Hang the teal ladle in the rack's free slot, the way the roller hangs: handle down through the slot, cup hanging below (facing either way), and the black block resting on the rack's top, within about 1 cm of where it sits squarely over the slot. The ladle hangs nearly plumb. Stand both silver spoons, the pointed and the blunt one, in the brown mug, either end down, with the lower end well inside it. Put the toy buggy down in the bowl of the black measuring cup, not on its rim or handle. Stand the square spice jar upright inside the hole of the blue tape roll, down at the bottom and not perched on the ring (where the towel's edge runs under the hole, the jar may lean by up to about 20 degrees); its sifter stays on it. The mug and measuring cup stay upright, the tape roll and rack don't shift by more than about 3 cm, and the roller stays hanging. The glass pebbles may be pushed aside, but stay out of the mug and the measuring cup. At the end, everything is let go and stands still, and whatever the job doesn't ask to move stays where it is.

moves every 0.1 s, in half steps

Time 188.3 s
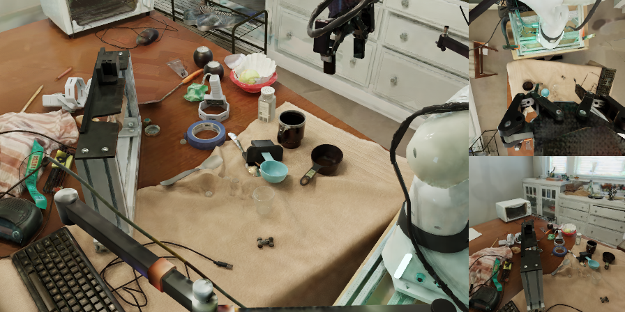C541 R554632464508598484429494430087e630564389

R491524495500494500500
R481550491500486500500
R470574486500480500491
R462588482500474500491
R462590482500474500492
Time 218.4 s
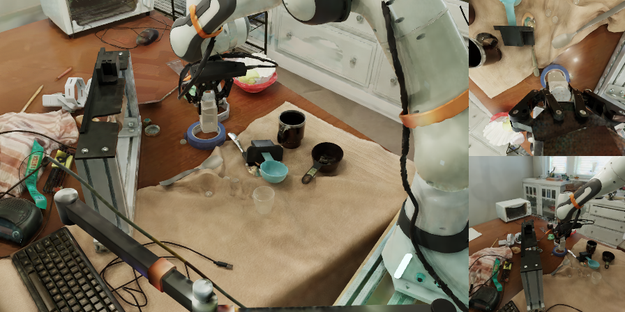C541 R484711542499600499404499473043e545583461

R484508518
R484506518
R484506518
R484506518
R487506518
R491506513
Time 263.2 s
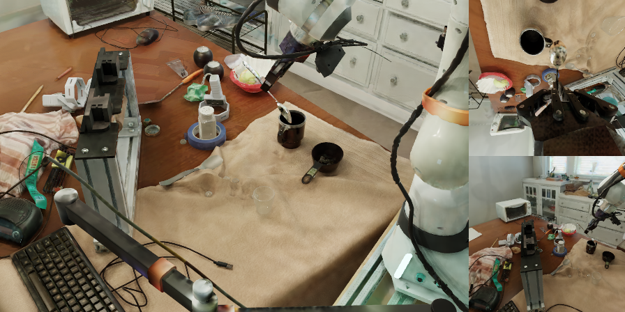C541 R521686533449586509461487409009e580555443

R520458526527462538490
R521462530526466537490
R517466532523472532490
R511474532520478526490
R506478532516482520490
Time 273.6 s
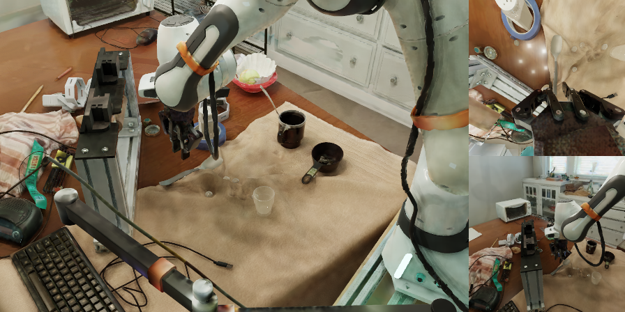C541 R469710496495600500568503427030e546571443

R504518504499500489500
R507514504499502489500
R510508504501502490500
R513506504501502490500
R514504502501502490500
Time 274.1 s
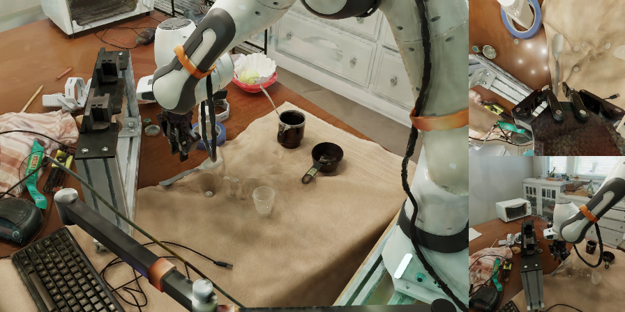C541 R468712496496600500568502427030e545572444

R514504502501502490500
R511504502500502492500
R507504504
R504502504
R502502504
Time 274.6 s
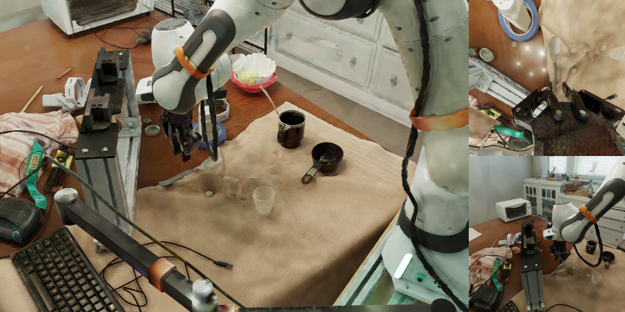C541 R470712497500600499568500427030e545573444

hold
hold
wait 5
R500524500
R497544500500502500500
R494558500
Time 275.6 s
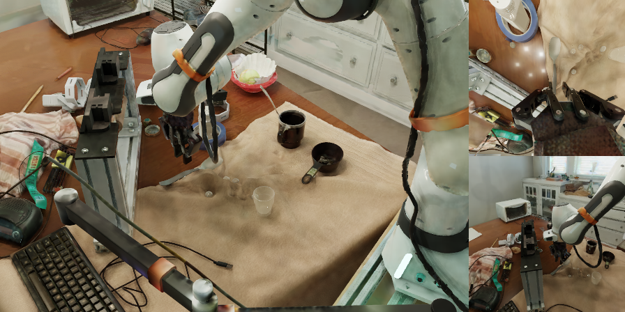C541 R471715496502600499568498426030e543574444

R489556503501504501500
R486552503
R485542502502502507500
R483534501502502507500
R484528499500502508500
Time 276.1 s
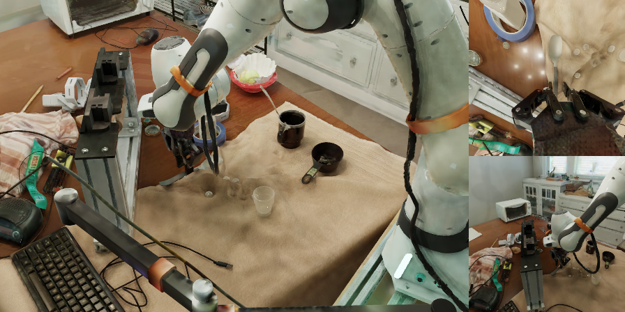C541 R471723497503600500567498426030e539579446

R486524501499502507500
R487524499499502507500
R487524499499502507500
R487522499499502507500
R486516501499502507500
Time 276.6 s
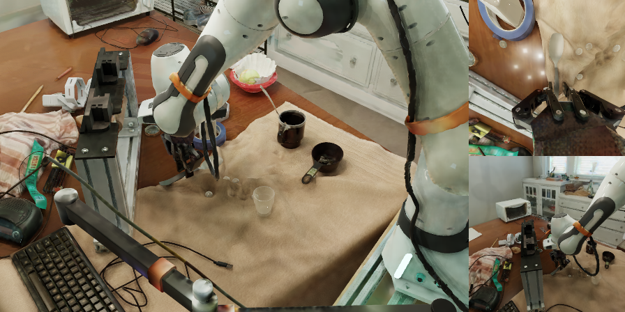C541 R471726497504600500567498426030e538581446

R487512499499502507500
R489510498499502507500
R489508498499502507500
R490506499499502507500
R490506499499502507500
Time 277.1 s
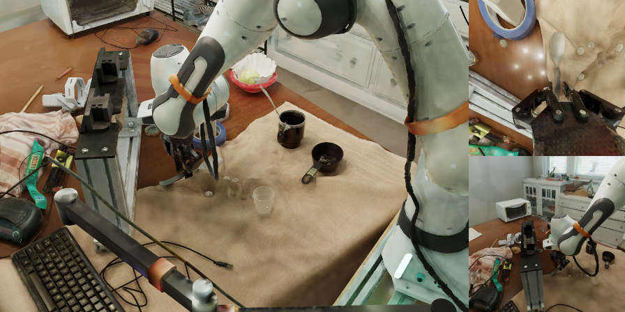C541 R470727497503600501568499426030e537581446

R491506498499502507500
R496504499497502506500
hold
hold
R501498499
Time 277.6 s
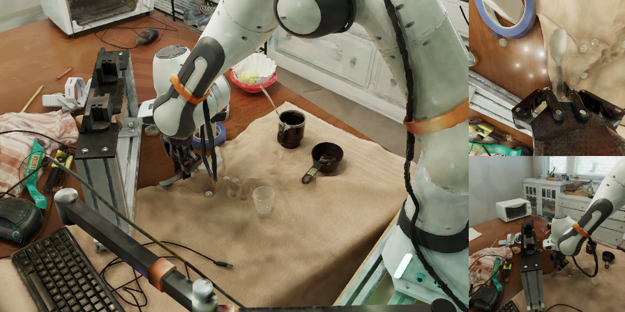C541 R469728497500600500566500425031e537582448

R503496497
R503498497
R503498497
R504498498
R504498498
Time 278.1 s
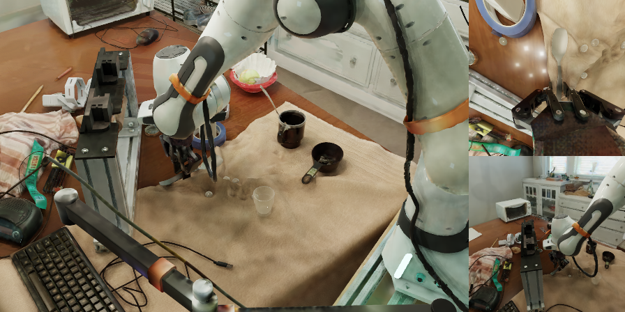C541 R469728497500600500567500426031e538582448

R504496498
R504496498
R501496499
R501496499
R501496499
R501496499
R501496499
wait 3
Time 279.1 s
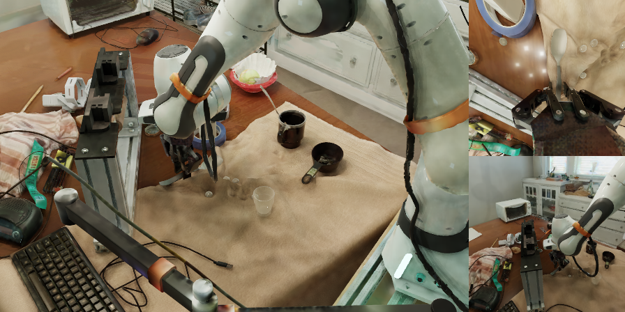C541 R469728497500600500567500426031e538581448

hold
R503502500500502500469
R506502500500502500469
R504502498500500500471
R503500500500500500481
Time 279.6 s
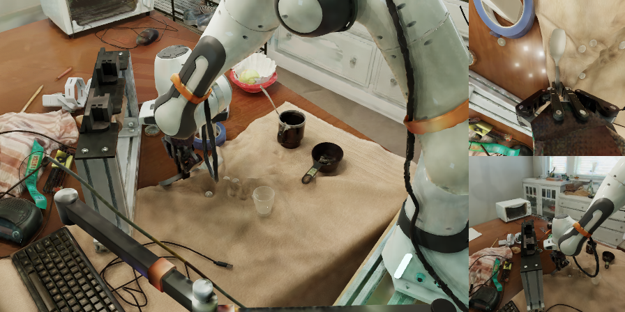C541 R470728496500600499567499426014e538581447

R501500501500500500486
R501500501500500500486
R499500501500500500486
R499500501
R501476501
R501454501
R510424495499502504490
R522400491497504506490
R543378485492508512490
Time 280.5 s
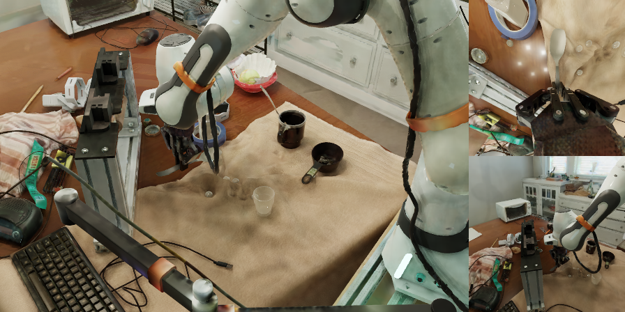C541 R469719497496600500566503425014e543575446

R560364482488510516490
R582372494483514525490
R598384503480516533490
R603410515480516536490
R600432524483516536490
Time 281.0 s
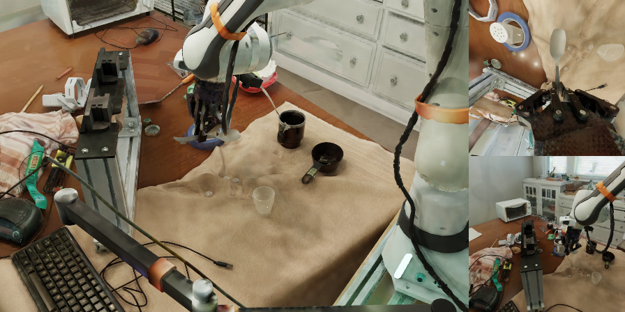C541 R483698499477597490557505418014e563561444

R576456521488512527490
R565462521490512529490
R559462521489512530490
R546464518490510526490
R553458522486510528490
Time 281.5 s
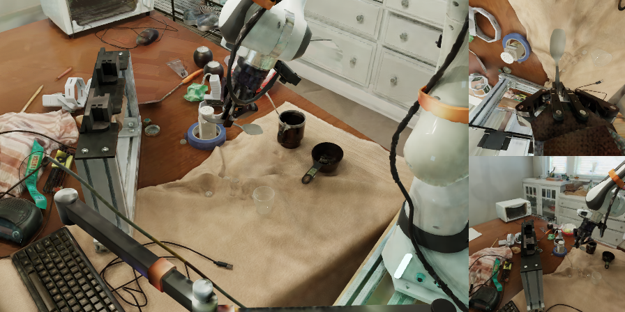C541 R497692505458590488547509412014e575556442

R556452524484512532490
R548456522487510529490
R554454527486510530490
R558452529485512535490
R546456523486510530490
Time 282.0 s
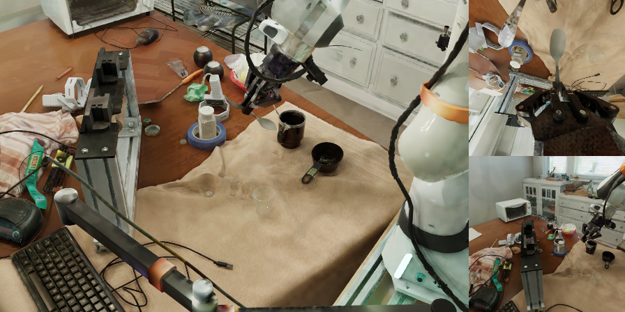C541 R509686510442580485537509408014e582554441

R554454530487512532490
R555452534486512533490
R544458529487510529490
R548460539486512533490
R550462549486512536490
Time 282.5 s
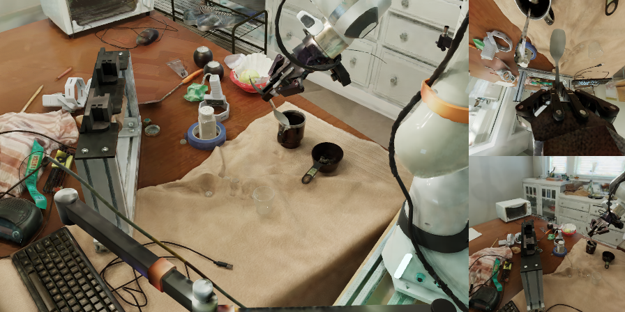C541 R520680515426566484527508404014e588554442

R540470545489510530490
R542482563487512532490
R534490572486510530490
R530498577487510529490
R525506577488508525490
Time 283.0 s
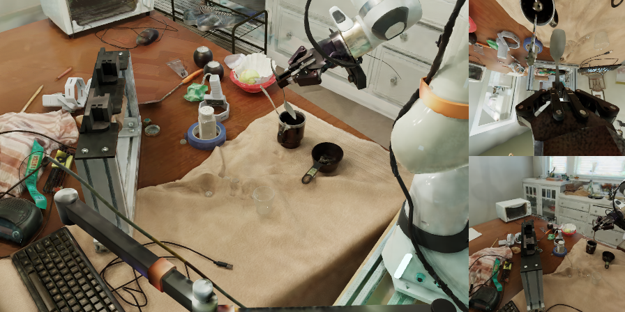C541 R529675523414550488517505401014e590555448

R519512571490506520490
R510512563491502516490
R507510555492500515490
R505508548495500512490
R506508544495500512490
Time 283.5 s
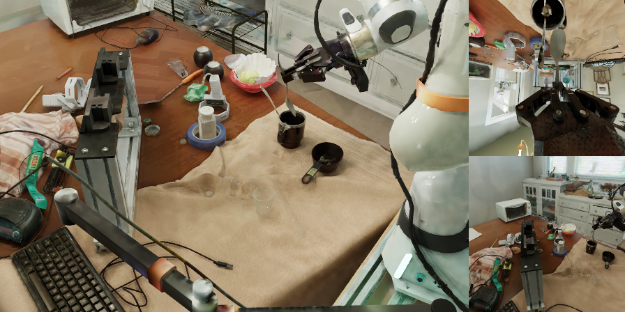C541 R531676530410541490512502401014e590559457

R506506541496500510490
R507506539495500509490
R509506538495500509490
R507504534496500507490
R504504528496498507490
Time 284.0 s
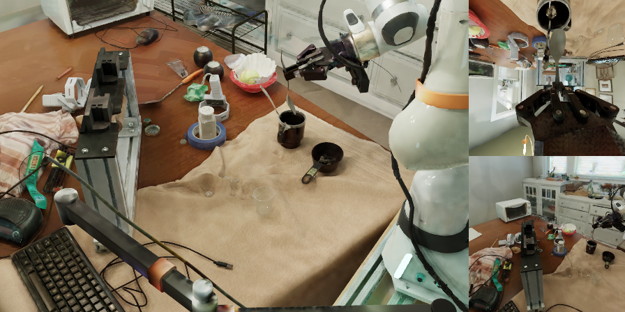C541 R533677534408538491510501401014e590562461

R501504523497498506490
R498504520
R499504518
R501502517
R499504516
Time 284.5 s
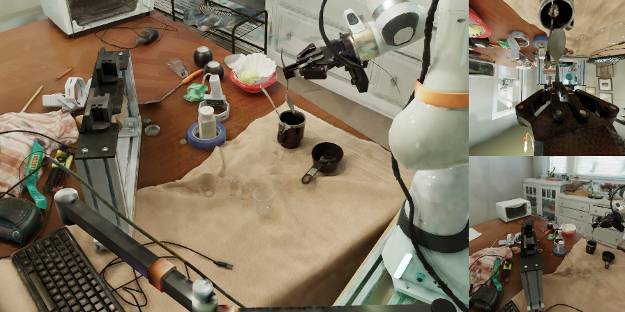C541 R533677536407536490511501401014e590563463

R501504511
R500504506
hold
hold
R500496497
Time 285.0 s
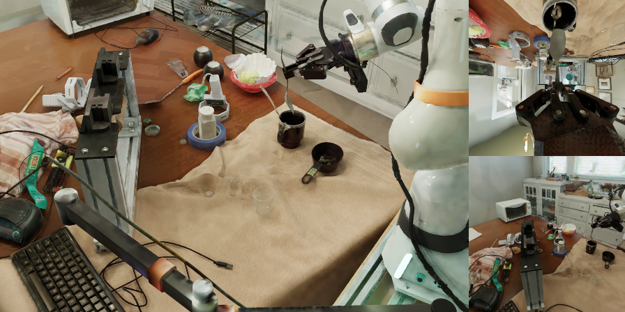C541 R533678537407535490511500401014e589564465

R500496497
R501496496
R501496496
R501496496
R501496496
R501496496
R501496496
R501496496
R501498496
R501498496
R500500494
R500500494
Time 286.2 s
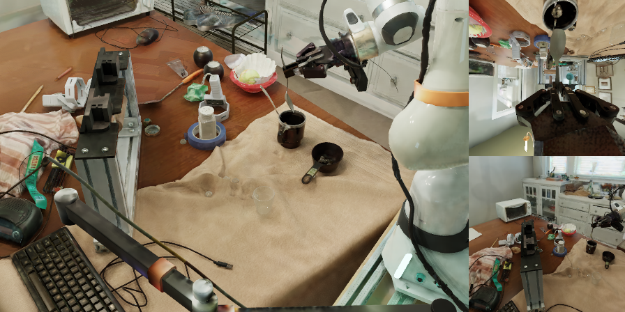C541 R533677537407535490511500401014e589564464

R501502496
hold
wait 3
R503530500
R504560501
R504564501
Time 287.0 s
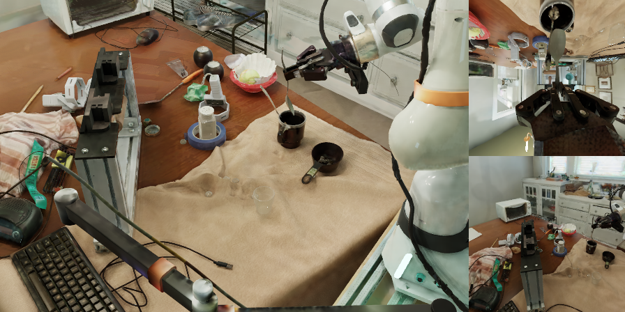C541 R533679536407535489511499401014e589565465

R506586505
R506592511
R504592517
R501584525
R497568527
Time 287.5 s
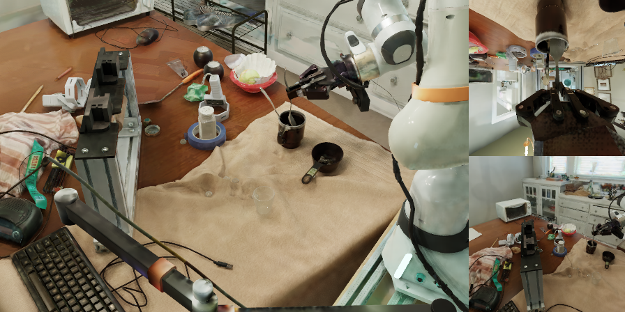C541 R536692534408536488512498401014e588570472

R495558526
R494550524
R495546523
R495542523
R495540520
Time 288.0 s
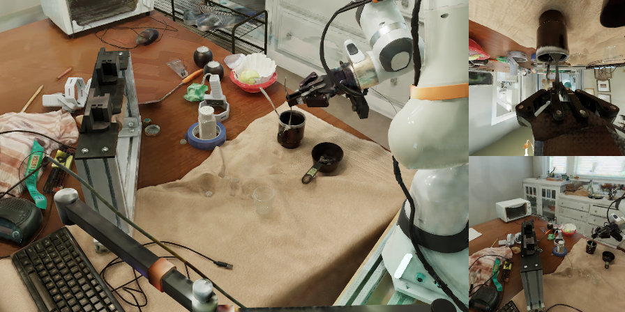C541 R536698535408537488512498401014e587574476

R495540520
R495540517
R496542516e510532531
R496538516e510528528
R495534514
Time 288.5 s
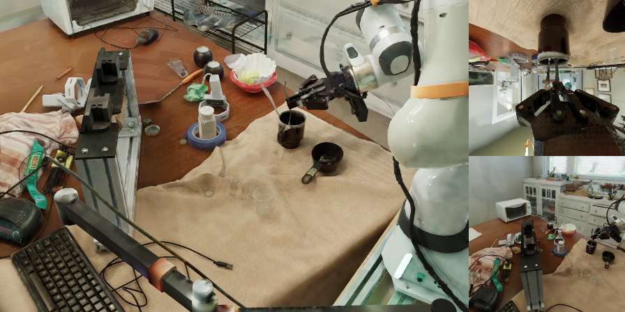C541 R536700535407535489511498401014e588575478

R496530513
R494528513
R494526513
R494526513
R495524512
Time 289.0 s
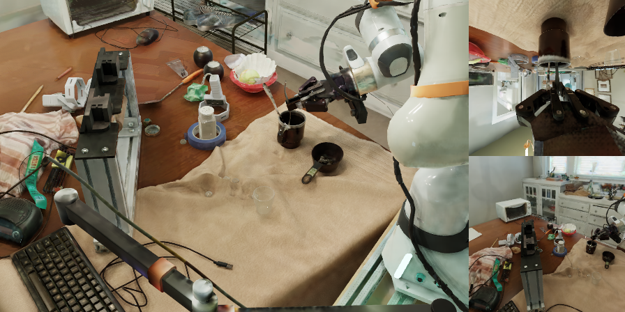C541 R536702535407536489512499401014e588577479

R498516511
R498508511
R500506508
R502506507
R503506506
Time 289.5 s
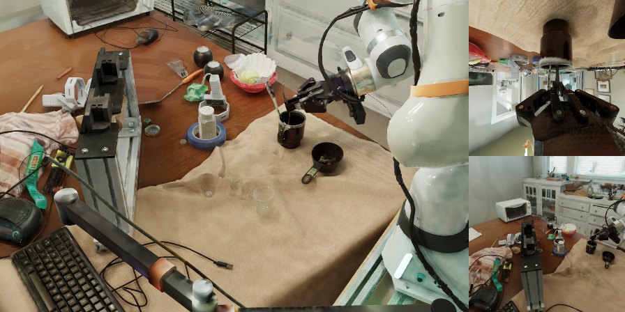C541 R535703536407535489512499401014e588578480

R502506504
R502506504
R503506503
R503506503501500499522
R503506503501500499522
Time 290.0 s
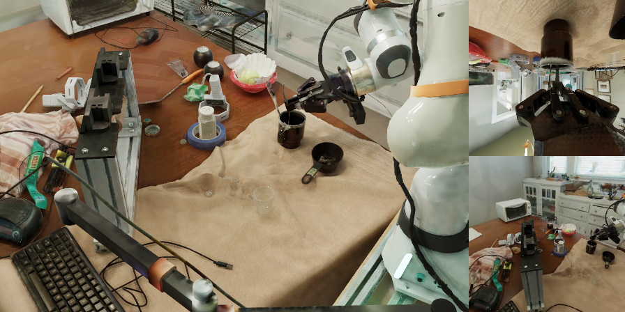C541 R536703537407535489512500401018e588578480

R503506503501500499522
R500500500499500499514
R500494500500500500505
R500490500
R518482501
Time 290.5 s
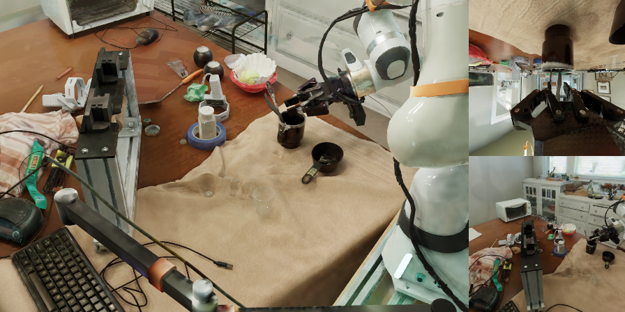C541 R536705537407536489512500401036e588579481

R538474503
R560458503
R572440501
R563410493
R552386488496496502500
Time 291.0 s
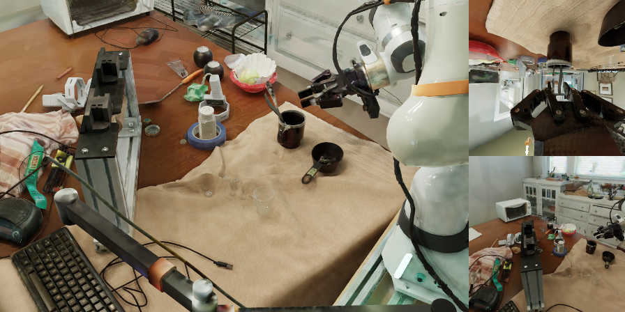C541 R546699541407536492509503400036e592576479

R533368482494494500500
R520358475494494500500
R511392467492494500500
R505430462492496500500
R504466457492496500500
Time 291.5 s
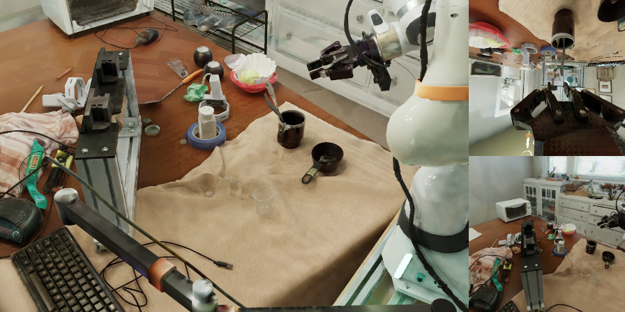C541 R549680544407536492509503400036e594568470

R501488457492496500500
R503494462492494500500
R503492464493494499500
R503488473494496500500
R502488483
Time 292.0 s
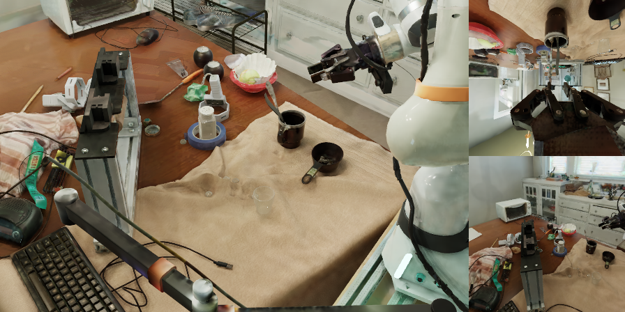C541 R550680539407536490511500401036e595567469

R500488492
R498494496
hold
hold
R499504501
